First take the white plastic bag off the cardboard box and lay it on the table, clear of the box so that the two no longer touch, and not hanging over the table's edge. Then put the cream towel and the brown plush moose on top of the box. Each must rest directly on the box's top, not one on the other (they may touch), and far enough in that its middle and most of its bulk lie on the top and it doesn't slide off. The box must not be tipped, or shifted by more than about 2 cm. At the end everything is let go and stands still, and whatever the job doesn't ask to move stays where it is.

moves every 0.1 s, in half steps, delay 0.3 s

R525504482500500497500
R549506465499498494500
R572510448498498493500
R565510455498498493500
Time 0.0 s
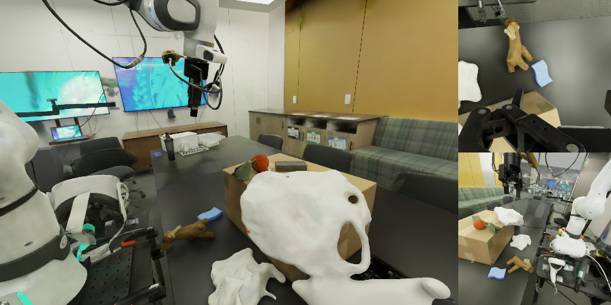C518 R467517413473595519474474593088e392435325

R569510453496496492500
R574508454498496490500
R583506449496494489500
R569502461498496490500
R573502459496496492500
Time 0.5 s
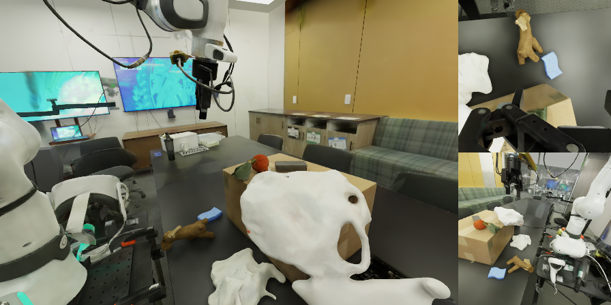C518 R476519405476595518474476593088e394435326

R577504457498494490500
R586506449496494489500
R573504459496494492500
R574504457496496492500
R578504455496496492500
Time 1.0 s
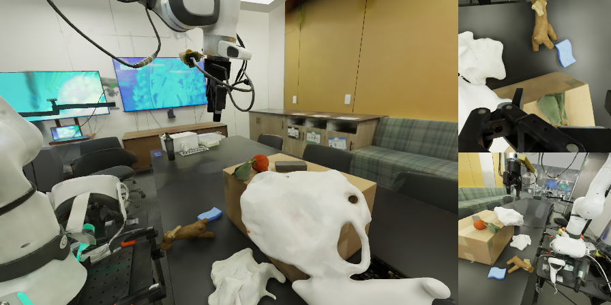C518 R488521397481597517472478593088e397435326

R587506450496494489500
R573504459496494492500
R574504457496494492500
R579504454496494492500
R589504449496494489500
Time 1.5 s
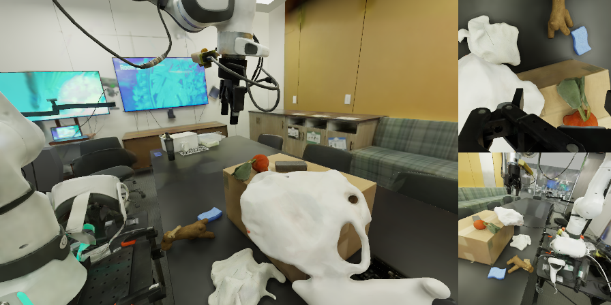C518 R500522388486598516470481593088e402435327

R574504457496496492500
R575504456496496492500
R579506454495496491500
R590506447495494491500
R574504457496494492500
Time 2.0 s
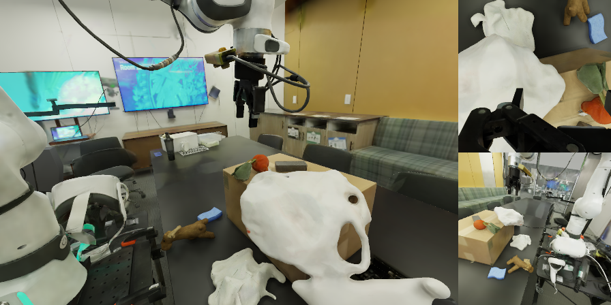C518 R512524380490598515469483593088e408436328

R577504454496494492500
R581504452495494491500
R586504449495496491500
R575504456496496492500
R569504461495496493500
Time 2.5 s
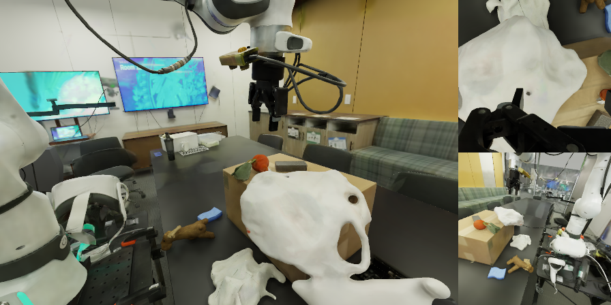C518 R523526371494599513467485593088e414437329

R562502466495494493500
R557500469495494493500
R551498472495496493500
R544498474497496495500
R539498478497496495500
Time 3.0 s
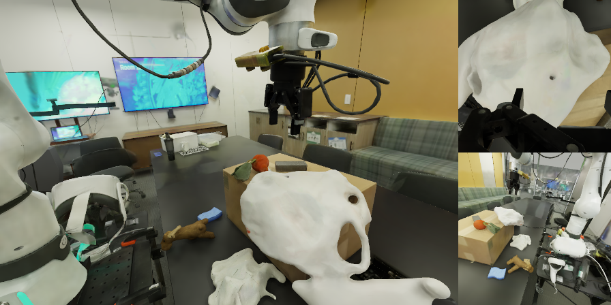C518 R534527364498599512466488593088e419439330

R536498481497496495500
R534498481497496495500
R532498483495496496500
R531498481495496496500
R528496484497496497500
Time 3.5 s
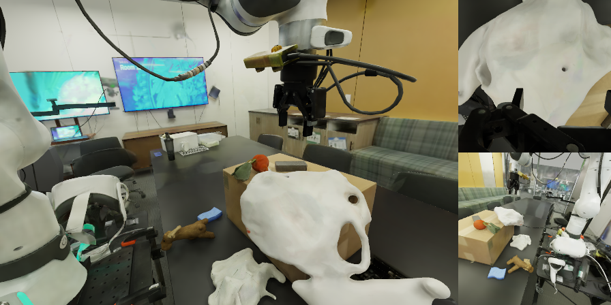C518 R539528361500599512465489593088e423440330

R523496488
R519496490
R515494491
R514494493
R514494493
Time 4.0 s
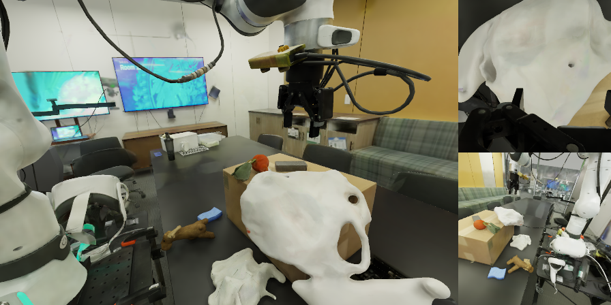C518 R542528359501599511465490593088e424441330

R511496493
R507498495
hold
hold
hold
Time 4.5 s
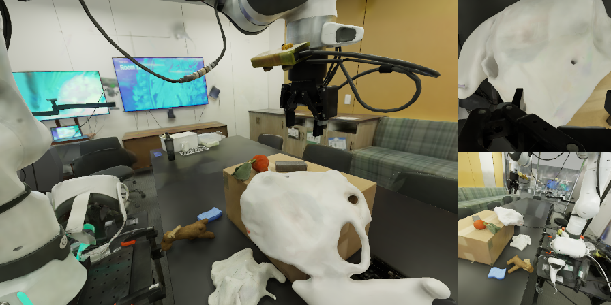C518 R543528358502599511464491593088e425441331

R494500501
R494498501
R494498501
R496498502
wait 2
R500530503
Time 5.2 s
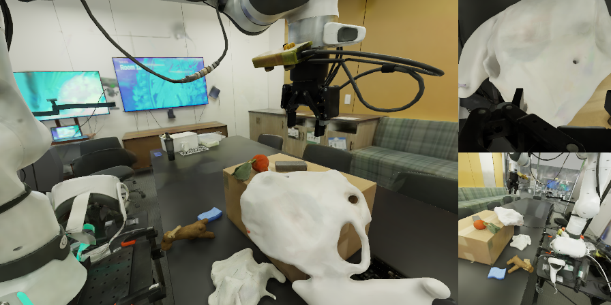C518 R544528358501599510463491593088e426441331

R502560504
R505588507
R506580508
R506586508
R507588511
R507594511502500494500
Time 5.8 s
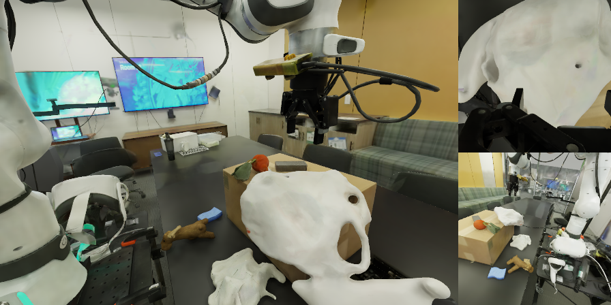C518 R544534358500600509463491593088e428442331

R504576511504500495500
R503580513504500495500
R504582514504500495500
R503588515507500495500
R502590517507502495500
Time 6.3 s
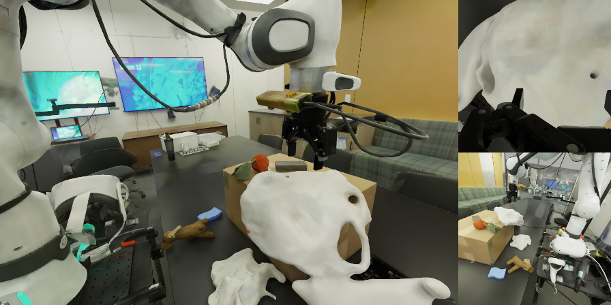C518 R545549359499600508463493593088e433445333

R502584517507502495500
R500572516505502497500
R500548516508502496500
R500540516508502496500
R500532513508504496500
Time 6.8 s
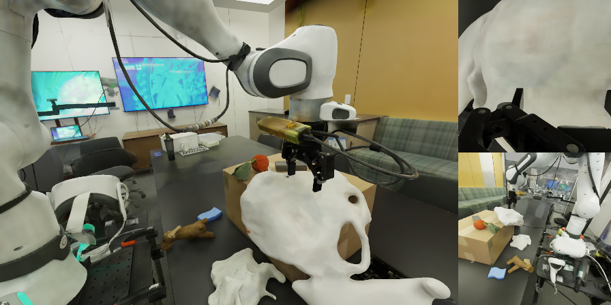C518 R546564360500600507462494592088e438448335

R500532513507504495500
R498530512507504495500
R497530513507504495500
R497528513508504496500
R497528513508504496500
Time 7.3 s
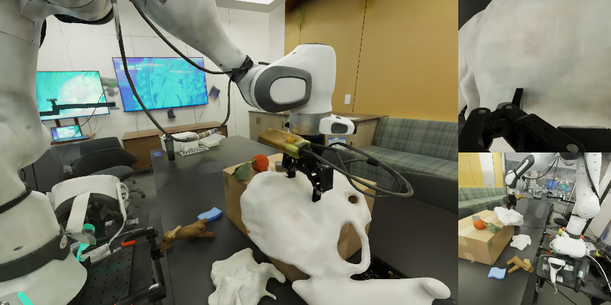C518 R546570360500600507462494592088e441450336

R497526513507504498500
R497520510505502497500
R497514510507502495500
R500510510507502495460
R498508509507504495460
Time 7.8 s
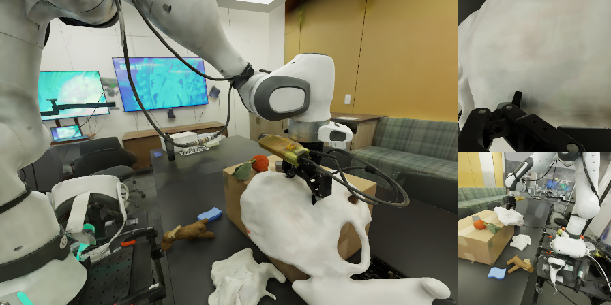C518 R546574361500600507462493592088e443452337

R497506510508504496460
R497508510507504498460
R494508511507504498460
R492512516507502498460
R489514522506502499460
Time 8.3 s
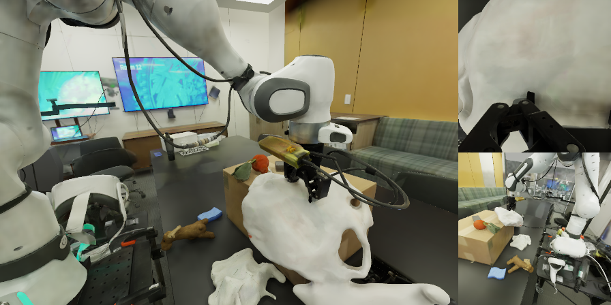C518 R547574360501600507462493592054e443452337

R488516524506502499460
R483518530506500499470
R478518539506500502485
R477518543506500502495
R477518543506500502500
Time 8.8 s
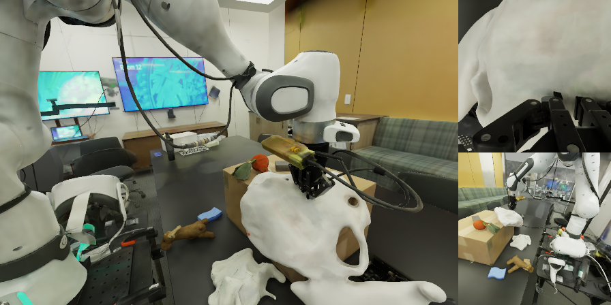C518 R548574357502600507463494593010e443452336

R477518543506500502500
R477518543506500502500
R477518543506500502499
R477518543506500502499
R476518542506500502499
R477518543506500502499
R476518542506500502499
R477518543506500502499
R476518542506500502499
R476518542506500502499
R476518542506500502499
R476518542506500502499
R476518542506500502499
R476518542506500502499
R481488523506500502500
R486456504506500502500
R490424484506500502500
R494398466506500502500
R499380448
R502376437
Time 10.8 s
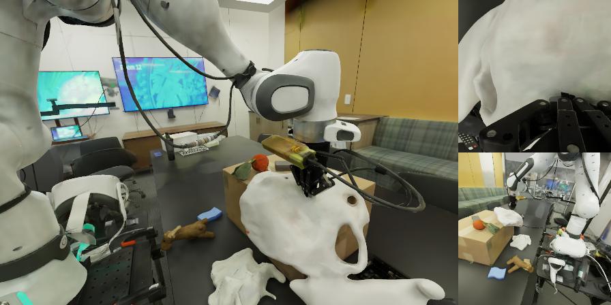C518 R549572357503600508463494593001e442451335

R500410453
R496448473
R492480491
R492496501
R492498501
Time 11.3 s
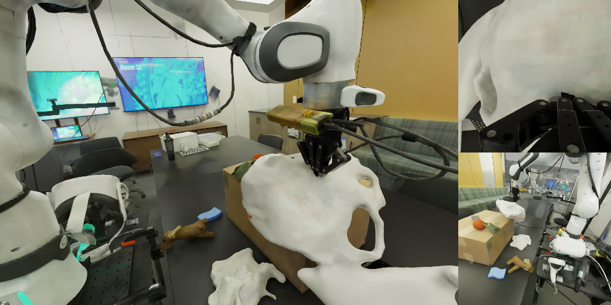C518 R550554348503600509463492593001e436447332

R493498499
R494498501
R497498500
hold
hold
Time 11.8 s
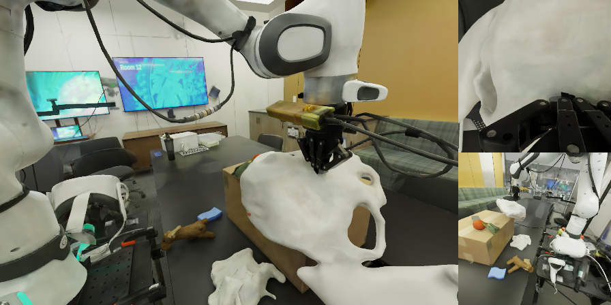C518 R549553347502600509463492592001e435446331

hold
hold
hold
hold
hold
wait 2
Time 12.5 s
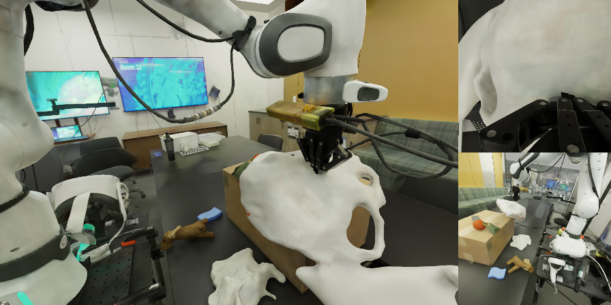C518 R549553347502600510463491592001e435446331

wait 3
R503502471493502502500
R508504440486504504500
R514506413479504506500
R517506423481504505500
R520510418478504505500
R524514414475504505500
R527518401471506507500
R528516422476506507500
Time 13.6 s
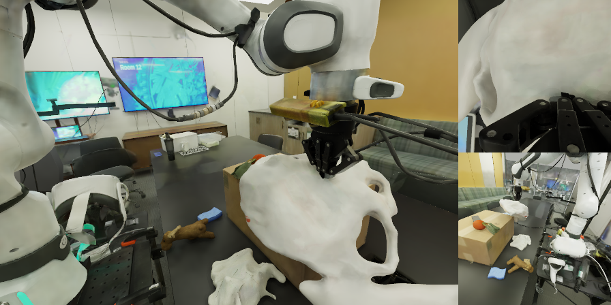C518 R549552338499600505464495593001e436446330

R530516419475508505500
R530516413472508506500
R530514400469508506500
R528514422476508504500
R528516419475508505500
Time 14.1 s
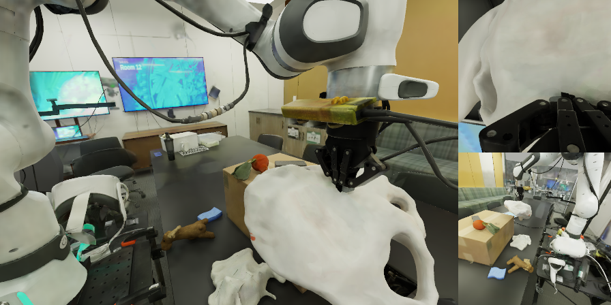C518 R551553324495600495465503594001e439448329

R530518413472508506500
R530520400466510506500
R528518422473508504500
R529524420471508504500
R530528416466508506500
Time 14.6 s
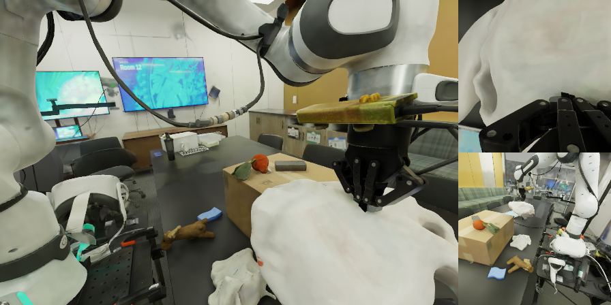C518 R553554310491598484467513594001e444451328

R530532403462510508500
R528528425469508506500
R528538428471508504500
R530548426472506503500
R527556416469506503500
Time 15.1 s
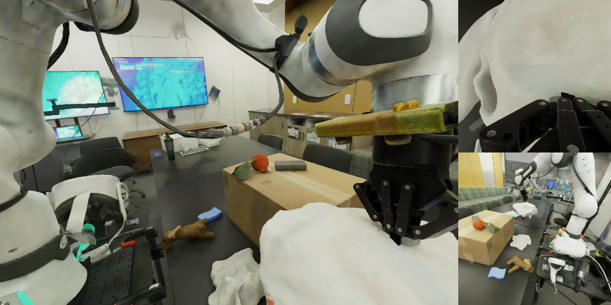C518 R554558296486595471469524592001e450457328

R526544433475506502500
R525556441476506501500
R527564445474504500500
R526578443474504500500
R527562455478502498500
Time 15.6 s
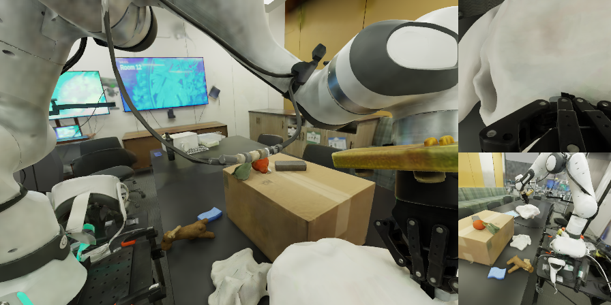C518 R555566285481590462471532590001e457464328

R527572460478502498500
R528576463477500497500
R528588463475500495500
R527570470478500495500
R525576469477500497500
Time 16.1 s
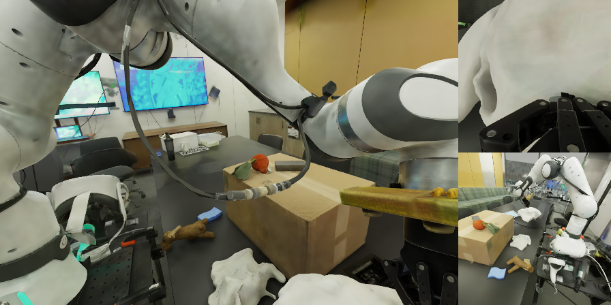C518 R555578278476587456472537588001e462471328

R525578469477500497500
R527586468476500498500
R527570473480500496500
R527570476481498495500
R529562477482498493500
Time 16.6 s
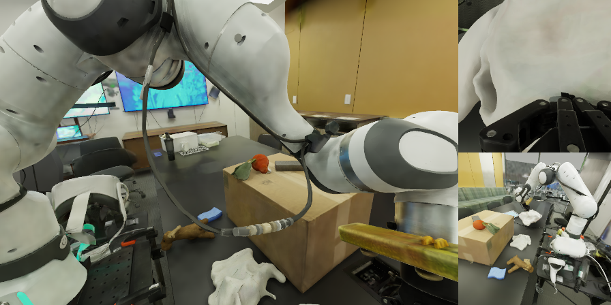C518 R555592275474583450473543586001e467480329

R528558479482496493500
R526550480484496494500
R527546483485496493500
R526538485487496494500
R527534486488496493500
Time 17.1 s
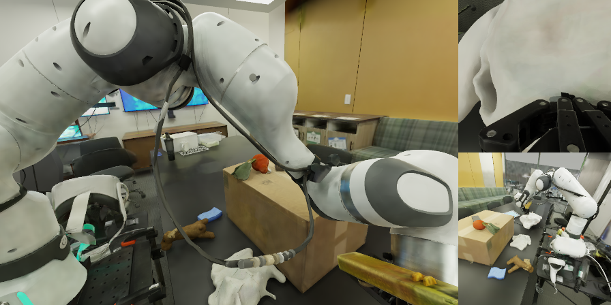C518 R555603273472580447473546584001e471489329

R524530486488496493500
R524528486491496492500
R523530488491496492500
R521532487491498492500
R520530488491498492500
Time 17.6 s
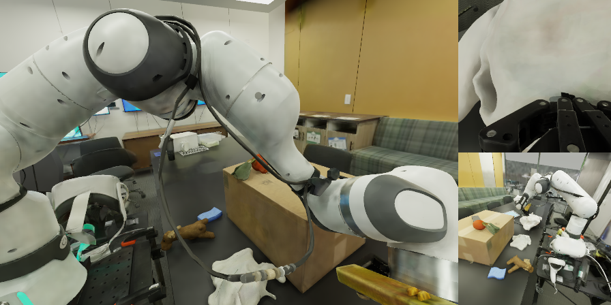C518 R555609272472579445473548583001e473494330

R519528490492498494500
R517524488492496494500
R516522490492496494500
R516520490492496494499
R516520490492496494540
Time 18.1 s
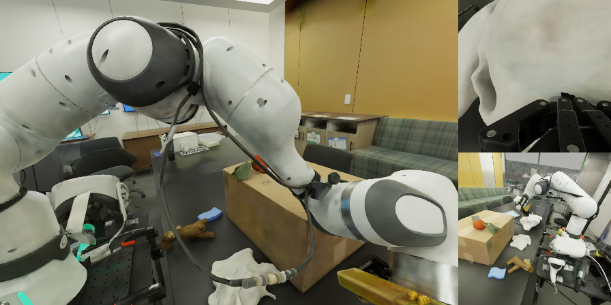C518 R556610272472579445473549583001e473496330

R513518490494498495540
R511512493495498496540
R509500495496500499540
R504498498498500499540
R499500502500500500540
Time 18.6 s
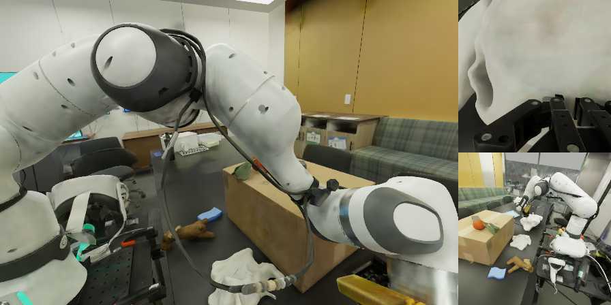C518 R557613271474578443473551582017e474498330

R496500502500500500534
R496500502499500502524
R496498502499500502515
R496498502500500500506
R497494503
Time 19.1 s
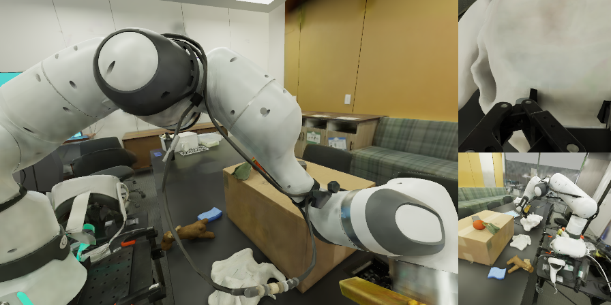C518 R559613270475578442473552581064e474499330

R499492502
R499494502
R499494502
R499494502
R499494502
R497494500
R497494500
R496496502
R494498501
R494500501
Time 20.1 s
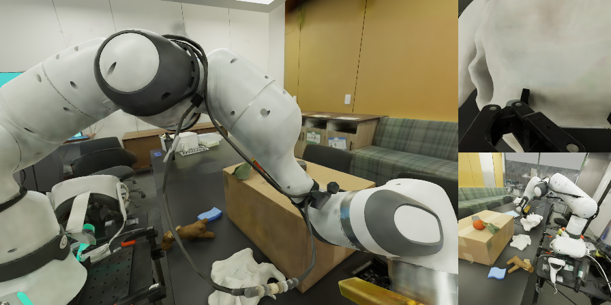C518 R559614271476577442473552581075e474499330

hold
hold
hold
R507458516
R515418533
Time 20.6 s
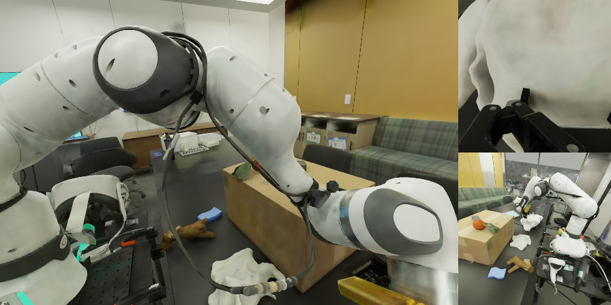C518 R558613271475578442473552581075e474498330

R507388558504498501500
R492374576507496504500
R464400584515490504500
R443430585522484505500
R430456579526480506500
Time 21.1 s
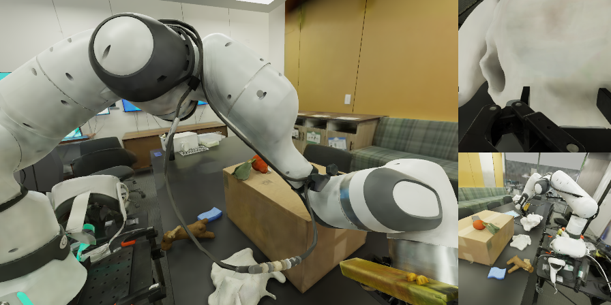C518 R561604275478578442474553581075e472493332

R425474578529476503507
R424478577530474501507
R424476580530474501505
R426474581530474501500
R429472584530474501500
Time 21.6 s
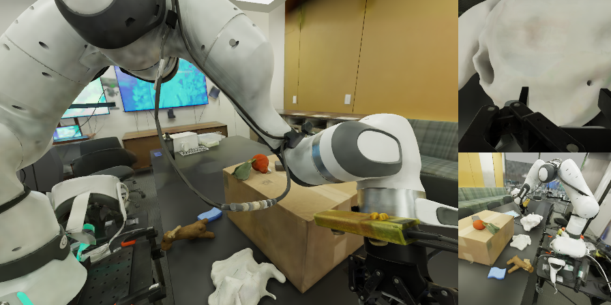C518 R554592290483584449467544584079e463474335

R431472583530474499500
R433474582530476499506
R433478582530476499506
R436480582531478500500
R438482581530480499500
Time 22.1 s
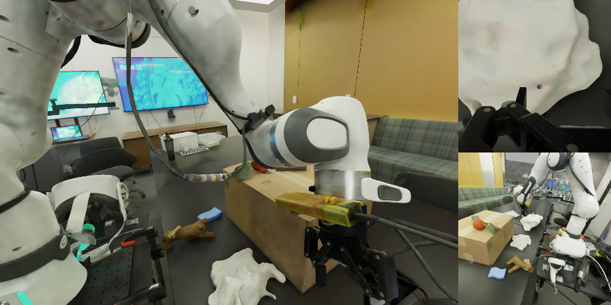C518 R542589305490591461455531584083e452459334

R441484581527482499500
R444484578525484498500
R445488579524484499500
R447490578524484499500
R449490577523484498500
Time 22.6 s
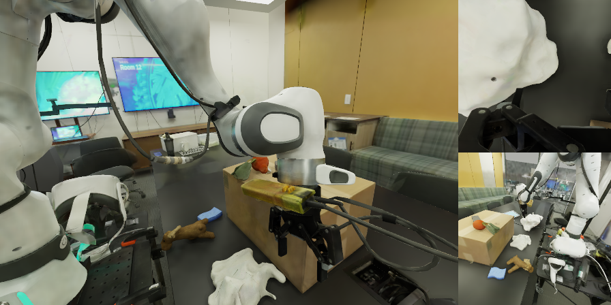C518 R530588320495596473444519581088e441450332

R449494577524484496500
R449496577524484496500
R451498576525484498500
R456510573523484498500
R461522569523486498500
